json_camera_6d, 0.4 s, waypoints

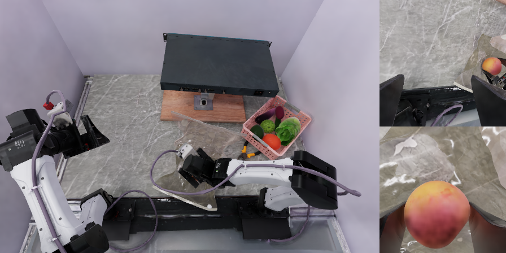R 33 186 840, -34 -2 94, 67 -71 23, 76. L -315 55 654, 24 -18 95, 90 -32 -29, 88. Camera 855, 2 -52 -86
{"right": {"position": [0.033, 0.186, 0.840], "rotation": [-0.662, -0.706, -0.251, 0.668, -0.708, 0.230], "gripper": 0.076}, "left": {"position": [-0.315, 0.055, 0.654], "rotation": [-0.353, -0.932, -0.083, 0.904, -0.317, -0.286], "gripper": 0.088}}

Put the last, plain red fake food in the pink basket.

{"right": {"position": [0.034, 0.177, 0.817], "rotation": [-0.666, -0.705, -0.242, 0.662, -0.709, 0.243], "gripper": 0.035}, "left": {"position": [-0.315, 0.055, 0.654], "rotation": [-0.354, -0.932, -0.083, 0.904, -0.318, -0.285], "gripper": 0.088}}
